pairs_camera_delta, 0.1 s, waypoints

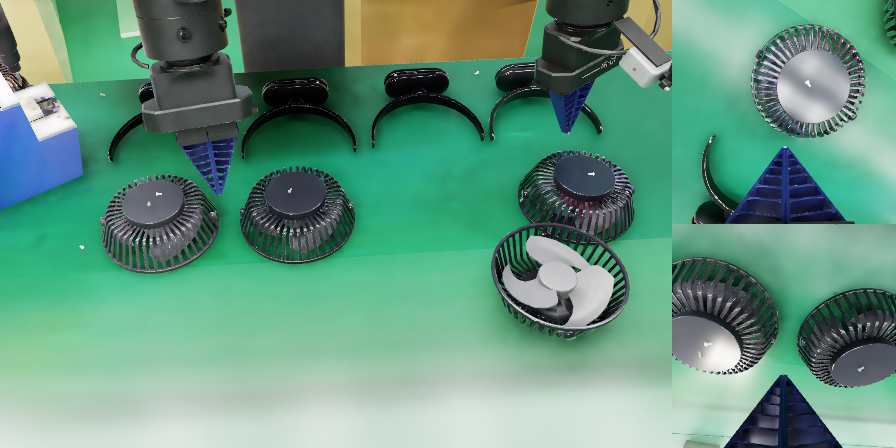R -140 -46 777, 7 83 56, 97 -19 17, 3. L 297 -126 845, 13 77 63, -81 45 -38, 2. Camera 624, -1 -67 -75

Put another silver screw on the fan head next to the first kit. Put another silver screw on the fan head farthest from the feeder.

R: position x=+37 y=-6 z=-1 rotation rx=-1.3 ry=-5.1 rz=-7.3 grip=-3 | L: position x=+0 y=+22 z=-27 rotation rx=-2.0 ry=-1.0 rz=-1.4 grip=-2
